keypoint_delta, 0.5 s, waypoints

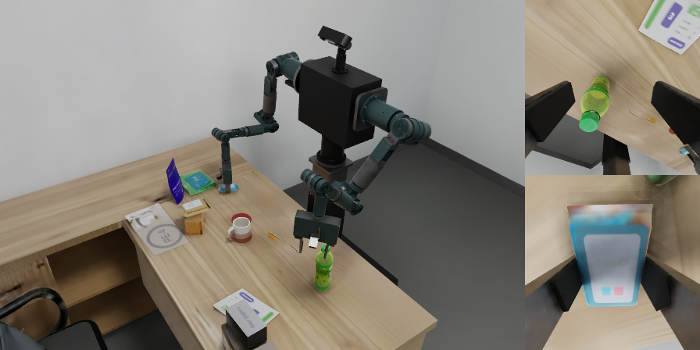R -176 1369 1891, 0 100 0, -11 0 99, 51. L 180 1147 1199, -4 100 0, -96 -4 27, 80. Camera 1383, 0 56 83, 100 0 0

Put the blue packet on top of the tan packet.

R488427470502500513498500490 L500500500500500500500500500
